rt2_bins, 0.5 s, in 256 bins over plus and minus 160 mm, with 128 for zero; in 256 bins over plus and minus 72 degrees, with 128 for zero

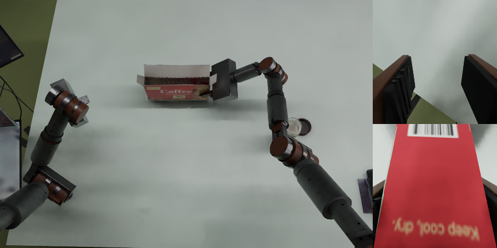R 656 -97 76, 4 71 -71, -100 -3 -8, 42. L 529 352 172, 29 14 -95, -83 -46 -32, 37. Camera 79 -39 1191, 36 1 -93, 1 -100 0

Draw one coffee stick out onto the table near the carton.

0 127 128 132 128 128 128 112 133 123 133 132 129 115 127
